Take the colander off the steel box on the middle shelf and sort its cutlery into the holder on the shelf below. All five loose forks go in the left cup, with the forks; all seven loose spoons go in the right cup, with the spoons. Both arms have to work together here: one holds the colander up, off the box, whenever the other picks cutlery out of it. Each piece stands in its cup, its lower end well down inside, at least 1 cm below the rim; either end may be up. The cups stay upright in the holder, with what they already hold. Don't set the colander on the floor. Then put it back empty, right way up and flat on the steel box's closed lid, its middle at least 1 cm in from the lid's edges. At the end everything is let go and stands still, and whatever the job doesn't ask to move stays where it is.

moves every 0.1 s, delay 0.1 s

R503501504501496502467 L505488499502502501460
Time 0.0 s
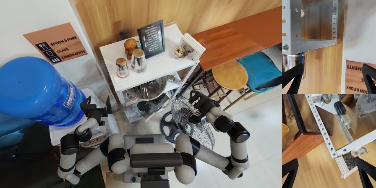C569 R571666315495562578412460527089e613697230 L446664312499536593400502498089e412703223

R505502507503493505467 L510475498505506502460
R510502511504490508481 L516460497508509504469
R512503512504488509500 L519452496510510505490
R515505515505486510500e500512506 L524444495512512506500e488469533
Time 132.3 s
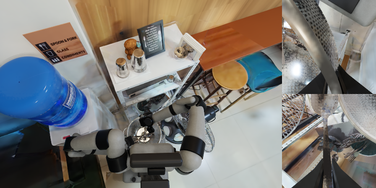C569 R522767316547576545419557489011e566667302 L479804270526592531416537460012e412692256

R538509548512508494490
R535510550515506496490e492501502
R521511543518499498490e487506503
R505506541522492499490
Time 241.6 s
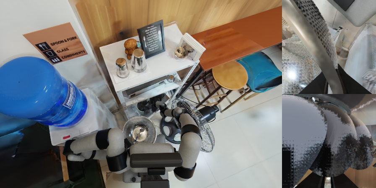C569 R526799373477542588403501475007e562707295 L472806266519591536426537444011e411695251

R495498501
R496499501
R497499501
hold
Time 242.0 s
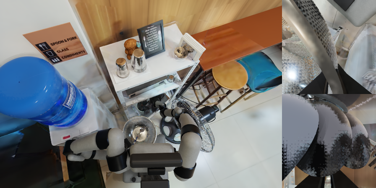C569 R524799373476541588403500474007e561707295 L472806266519591536426537444011e411695251

hold
hold
R501500500500500500514
R501500500500500500510
R501500500500500500507
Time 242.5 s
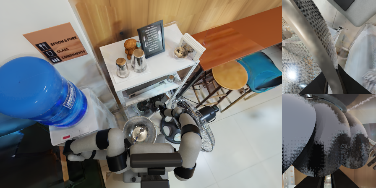C569 R524799373476541588403500474012e561707295 L472806266519591536426537444011e411695251

hold
hold
hold
R500500500500500500513
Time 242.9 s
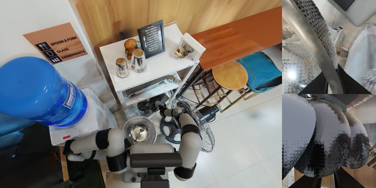C569 R524799373476541588403500474016e561707295 L472806266519591536426537444011e411695251

R500500500500500500513
R500500500500500500508
hold
hold
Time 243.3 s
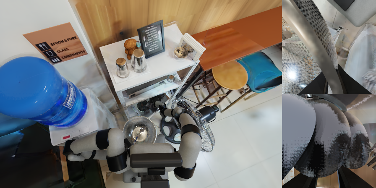C569 R524799373476541588403500474027e561707295 L472806266519591536426537444011e411695251

hold
R500500500500500500514
R500500500500500500514
R500500500500500500508
hold
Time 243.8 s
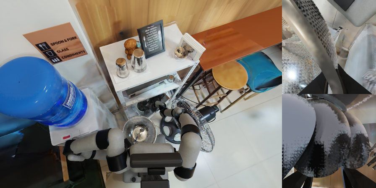C569 R524799373476541588403500474040e561706295 L472806266519591536426537444011e411695251

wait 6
R500499498498501497500
R501497496497503494500
R501494494495505490500
R505491496494507487500
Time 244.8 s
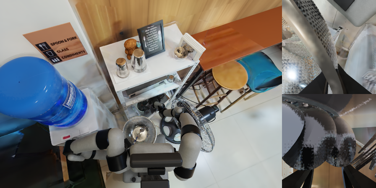C569 R523800370482547586403505477041e562702297 L472806266519591536426537444011e411695251

R508489493491508485500e511471508
R508489490489508483500e511471507
R509488486488508483500
R511488484487508482500
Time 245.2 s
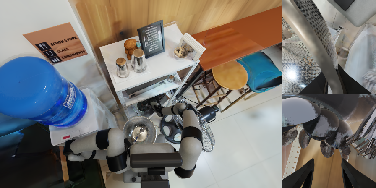C569 R525798365500561580404523483041e564693300 L472806266519591536426537444011e411695251

R509490482486505486500
R507492482486503490500
R506495483488503494500e508487500
R505496485490502496500e510492499
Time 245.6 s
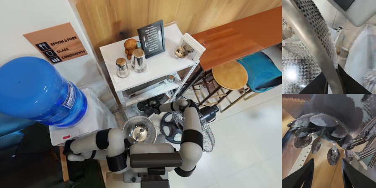C569 R528796357517574565409537482041e564684302 L472806266519591536426537444011e411695251

R509499491494501497500
R507499497
R505498499
R503498499
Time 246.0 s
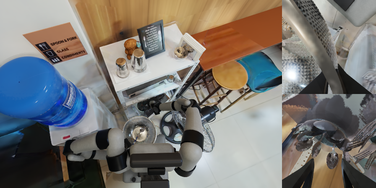C569 R528795355519577560410538480041e566682302 L472806266519591536426537444011e411695251

R503498499
R503499499
R502500500
hold
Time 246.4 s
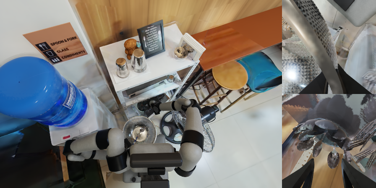C569 R529795355520577560410538481041e566681302 L472806266519591536426537444011e411695251

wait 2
R502500492495500500515
R503501484490500500515
R504501478486499503509
R503502475484498507500
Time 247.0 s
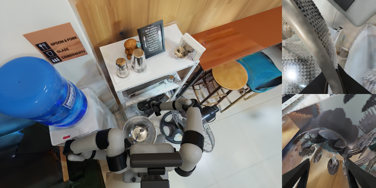C569 R531796349521583552410538477054e567680302 L472806266519591536426537444011e411695251

R502501472481498511500
R502501469480499513500
R499498470480500515500
R497498469480501516500
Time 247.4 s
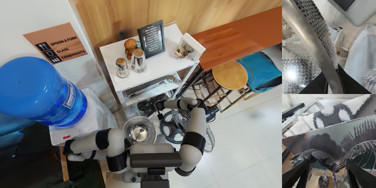C569 R532797336508596526407516467055e572676300 L472806266519591536426537444011e411695251

R493494471480504515500
R490491471480507514500
R484486474479510511500
R482483473478511508500
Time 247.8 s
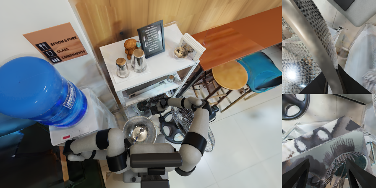C569 R529792321488599491404487475055e576674299 L472806266519591536426537444011e411695251

R476480475480513504500
R475479475480514500500
R471479475481515498500
R468479475482517497500e500502501
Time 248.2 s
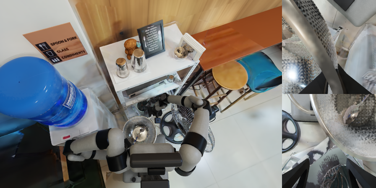C569 R521785311483593468402482498055e576674299 L472806266519591536426537444011e411695251

R464482473484517496500e500502500
R463485470485519495500
R467498464488520493500
R468509458491520492500
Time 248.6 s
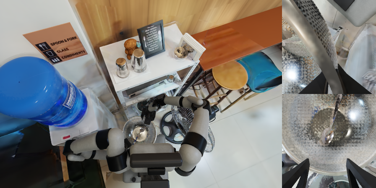C569 R507778301478586454405492529055e575674299 L472806266519591536426537444011e411695251

R474518460496516494500
R477524462500512497500
R485525470502509499500
R488521476502506500500
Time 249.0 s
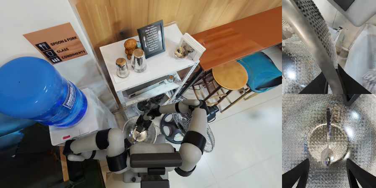C569 R499785287476587456413501550055e574678300 L472806266519591536426537444011e411695251

R493511488502503500500
R495504493e502508499
R496501498e503505499
R497501498
